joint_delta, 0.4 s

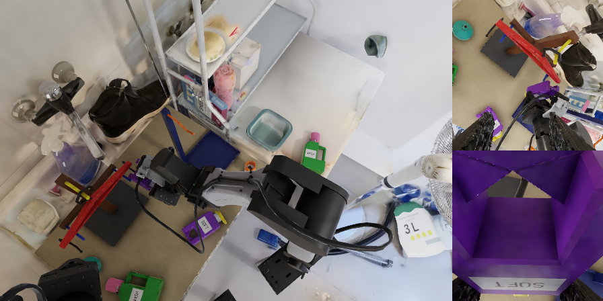R joints 26 100 45 7 -6 -6, 368 46 213, 56 37 -74, 56 -83 1, 56. L joints 29 57 87 -81 14 -41, 199 217 508, 63 9 -77, 71 -45 54, 42. Camera 71 30 987, 32 -23 -92, -58 -81 0

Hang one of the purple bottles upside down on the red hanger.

R502547534474502502459 L500500500500500500501
